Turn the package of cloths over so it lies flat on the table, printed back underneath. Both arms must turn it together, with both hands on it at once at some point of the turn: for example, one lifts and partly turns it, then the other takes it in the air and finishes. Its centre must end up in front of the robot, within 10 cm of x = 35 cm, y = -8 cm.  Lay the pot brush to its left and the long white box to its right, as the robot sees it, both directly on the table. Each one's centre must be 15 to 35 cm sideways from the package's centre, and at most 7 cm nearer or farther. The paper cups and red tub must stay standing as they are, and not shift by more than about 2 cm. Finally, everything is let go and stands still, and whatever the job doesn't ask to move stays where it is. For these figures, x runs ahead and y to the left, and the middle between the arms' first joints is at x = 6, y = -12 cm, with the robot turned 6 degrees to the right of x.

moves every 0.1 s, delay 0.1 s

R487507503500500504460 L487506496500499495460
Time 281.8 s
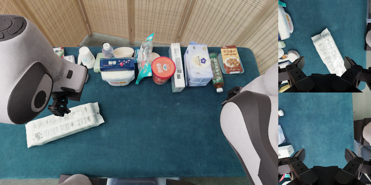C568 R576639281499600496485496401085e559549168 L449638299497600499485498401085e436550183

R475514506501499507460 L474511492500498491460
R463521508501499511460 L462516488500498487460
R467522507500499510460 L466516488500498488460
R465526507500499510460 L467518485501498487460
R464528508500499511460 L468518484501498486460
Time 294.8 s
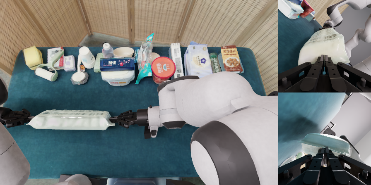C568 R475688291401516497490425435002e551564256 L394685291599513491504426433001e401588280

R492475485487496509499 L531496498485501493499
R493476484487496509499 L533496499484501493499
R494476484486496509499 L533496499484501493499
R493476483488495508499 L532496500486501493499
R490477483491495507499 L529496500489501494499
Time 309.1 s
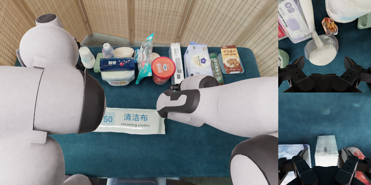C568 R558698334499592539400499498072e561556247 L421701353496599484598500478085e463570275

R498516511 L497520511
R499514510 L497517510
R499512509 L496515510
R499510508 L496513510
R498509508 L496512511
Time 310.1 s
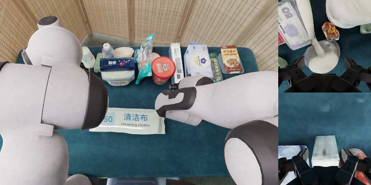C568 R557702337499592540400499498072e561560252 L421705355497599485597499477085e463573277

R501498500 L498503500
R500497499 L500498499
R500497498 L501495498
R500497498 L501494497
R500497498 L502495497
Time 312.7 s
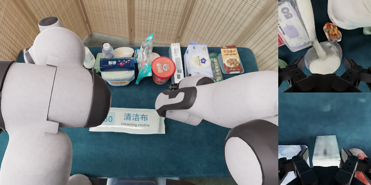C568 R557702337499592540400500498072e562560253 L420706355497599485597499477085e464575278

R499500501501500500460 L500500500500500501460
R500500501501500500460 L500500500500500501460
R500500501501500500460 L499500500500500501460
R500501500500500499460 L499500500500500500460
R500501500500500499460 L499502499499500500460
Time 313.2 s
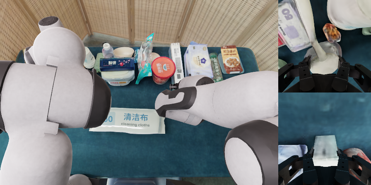C568 R557702337499591540400500498041e561560252 L421706356497599485597500476051e464574278

R501501500500500499460 L499502500500500500460
R501501501500500500460 L499501501500500500460
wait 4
R504494500 L498488500
R507487499500501500490 L497475499
R508476497 L495460497
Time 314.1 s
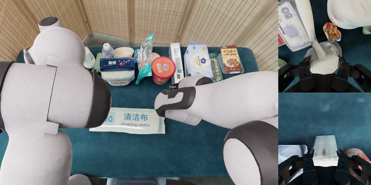C568 R557702337499592540400500498040e561559252 L420706355496599485597500476051e464574277

R509465496 L495447493
R507450493 L497436483
R503439491 L498431474
R499435488 L501442467
R496435485 L504454463
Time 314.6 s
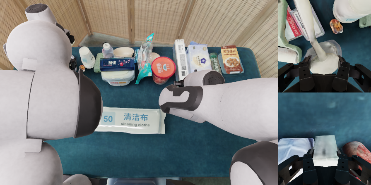C568 R561691337500592539400501498040e560553243 L416688354494599486597502475051e461565270

R494443485 L505469464499499498490
R496448480 L506483462
R499452477 L506492463498500499490
R502454477501501502490 L506498465
R510461471502497503490 L505500465500501499490
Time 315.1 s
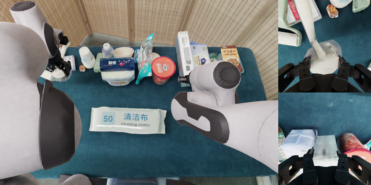C568 R561671332501592539400502498040e564545222 L416680342495599484597501474051e456554257

R517468466502492502490 L505500465
R522476464502491502490 L505499467
R527484461502488501490e544502444 L506498467
R529488460502487501490e544506444 L507498468501500497490
R529490459502486501490 L507498469
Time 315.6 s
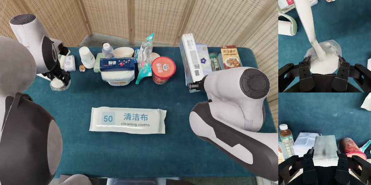C568 R569665322497592539401501489040e575543207 L415681332493599484596502472051e452550251

R517490469502489502490 L507498476
R515490470503487502490 L507499475501500497490
R517491469503485502490 L506499472
R521492469503485501490 L506500471
R524494465503482502490 L508501466501500497490
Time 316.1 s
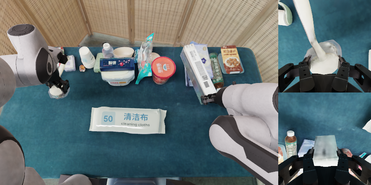C568 R579666308490593536404500471040e587546191 L415682322491598484595503470051e442546242

R523494462504480502490 L509502462502500496490
R516493471504483502490 L510501470502500495490
R512495472505482502490 L510501468502500493490
R510497472505479502490 L507501465502500494490
R511501470504476501490 L505502459502500496490
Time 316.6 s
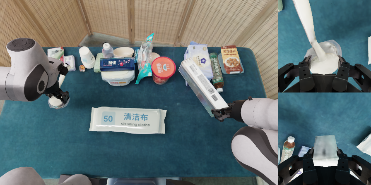C568 R586668296480593532414499449040e596553176 L416684310492598484594502467051e427544231

R513503468504474501490 L506502455502500496490
R512508472505476501490 L507502454502500496490
R511513475505479502490 L507501454502500496490
R508523482505484501490 L506505457501500497490
R506532488504488500490 L505508459
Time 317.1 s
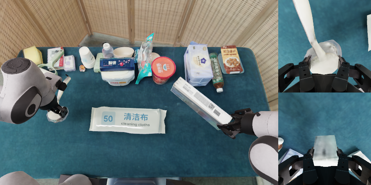C568 R591674284470592525433498426040e603560167 L416686295493599485593501464051e417545218

R503526495503493500490 L504507470
R502531502503497499490e519498527 L503516478
R505536505502499497490e518492542 L502523485
R507540504501500495490 L500528487
R509540502499500494490 L496532487e518494541
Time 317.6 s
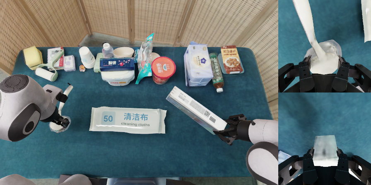C568 R589684282463589526437497422040e609563171 L419690287497599487593498464051e415546212

R512535501499500493490 L492532489498500503490e524494550
R515529502499499493490 L490529492497500504490
R517523503500499493490 L489525494497501505490
R518517504500500493490 L489521495497501504490
R517513505501500493490 L489518495497500504490
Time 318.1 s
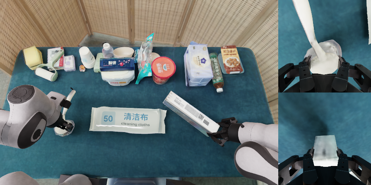C568 R588696282463590525437496422040e614561185 L420699285498599488594498465051e420545223

R516510505501500494490e502498518 L489516495497500503490
R515510504501500494490e503499516 L489515496497500503490
R515509504501500494490 L489514496497500503490
R514509506501502495490 L488514496498500504490
R513505507501502495490 L487511496498500505490
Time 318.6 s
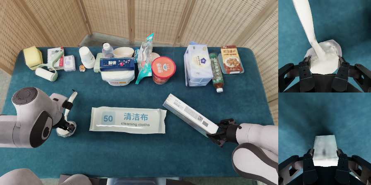C568 R589701281464590524439497421040e616562190 L420703284499599487594496465051e429544233

R512502507501502495490 L487508496498501506490
R512500507501502495490 L489505496498500505490
R513499506500502495490 L492503498498500503490
R513499505500502495490 L494502499
R513499505500502495490 L494502499
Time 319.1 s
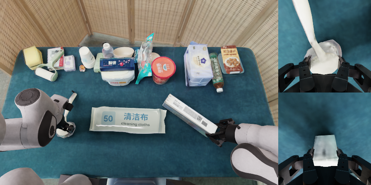C568 R588702281464590525439497421040e617563192 L419705284497599487594499465051e436545239

R514499505500502495490 L494502499
R514499505500502495490 L494501499
R512499504500502496490 L495501501
R509500502500501497490 L497500502
R505500500 L497499502
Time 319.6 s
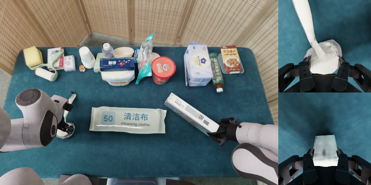C568 R591701283467591526438499422040e617562193 L418706283495599485594499465051e438545240

R503501499 L497499502
R502501498 L497499502
R501501498 L497499502
R501501498 L497499502
L497499502
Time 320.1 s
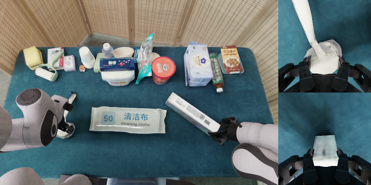C568 R592701283468591526437500422040e617562194 L418706283495599485594499465051e438545240

L497499502
R499500499500500500540 L497499502500500501534
R499500499500500500540 L497499502500500501534
R499500499500500500540 L497499502500500501534
R499500500500500500536 L498499502500500500527
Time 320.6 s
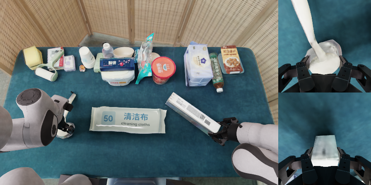C568 R592702283468591526437500422055e616562194 L418706283495599485593500464065e438545240

R498500500500500500525 L498499501500500500514
R498499500500500500513
R497499500
R497500500
R497500500
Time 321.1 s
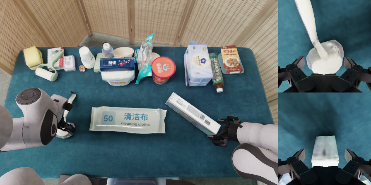C568 R592702283469591526437500422085e616561194 L417706283494599485594500465085e439545241

R497500500
hold
hold
hold
R500485501 L502485502
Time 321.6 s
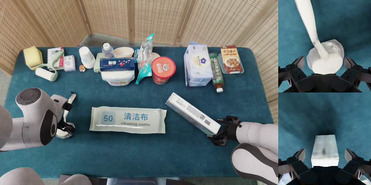C568 R592702283469591526437500422085e616561193 L417706283494599485593500464085e437545240

R500470503 L502470504
R502456504 L504454507501497498500e404503401
R503448503 L506440513504496495500e400510380
R505441505501501504500 L503427519507494493500e408519368
R504434509503501506500 L501420521509495492500
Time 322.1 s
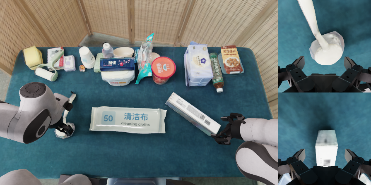C568 R593690283474594521438501421085e609559183 L414696283488597478592503461085e422546223

R505425512505501508500 L500419517509496493500
R508417515506501508500 L499422512507498495500
R507433514506502508500 L502446507505499496500
R504450511506501507500 L505468503504500497500
R501469507506501507500 L509486500502500496500
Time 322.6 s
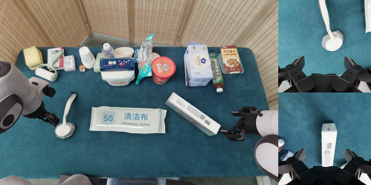C568 R596673285474594522438500422085e605562167 L411673287492598484594502465085e406553194

R498479504504500507500 L509495498501500497500
R499482503504500506500 L509497498
R499482503503500506500 L509497498
R501483504504500505500 L508498497500500497500
R501485504504499504500 L506499497
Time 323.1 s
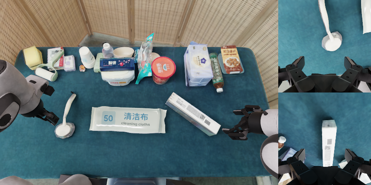C568 R595670286471593523437499423085e605564164 L412671288492599485594502465085e405555191

R501489503504499502500 L504500497
R500494501 L502500498
R499498500
R498501500
R498503499
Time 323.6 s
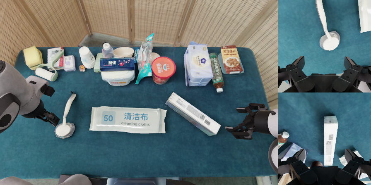C568 R596666287468591527437500422085e606568159 L413671287494599484594500465085e406554190

R498504499
R499504499
R499504499
R500504500
R501503500
R501503500
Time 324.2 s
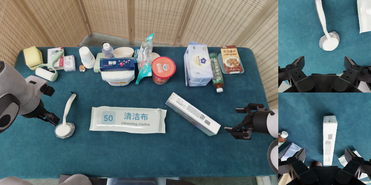C568 R595666286467591526438500422085e606568159 L414671287495599485594500465085e406555190

R502503501
R502502501
R502502501
R502502501
R502502501
R502502501
R501501501
hold
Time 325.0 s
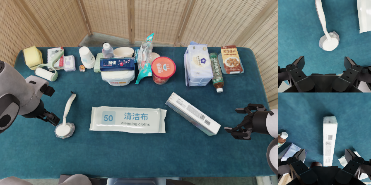C568 R595667286468591526437500422085e606567160 L414671287495599485594500465085e406555190

hold
hold
hold
hold
hold
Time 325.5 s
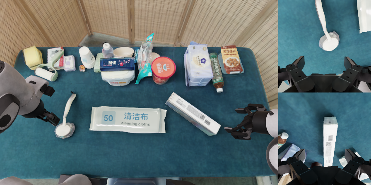C568 R596667286469591526437500422085e606567160 L414671287495599485594500465085e406555190

hold
hold
hold
hold
hold
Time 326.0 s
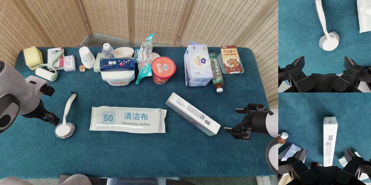C568 R596667286468591526437500422085e606567160 L414671287495599485594500465085e406555190

hold
hold
hold
hold
hold
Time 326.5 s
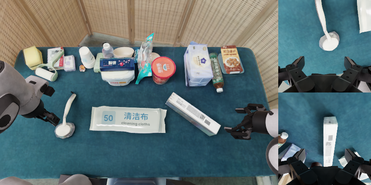C568 R596667286468591526437500422085e606567160 L414671287495599485594500465085e406555190

done
